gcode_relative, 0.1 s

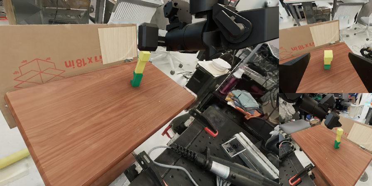R 568 -57 205, 81 -28 -52, -32 -95 1, 86. Camera 313 308 367, 43 -64 -64, -64 -71 28

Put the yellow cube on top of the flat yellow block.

M2
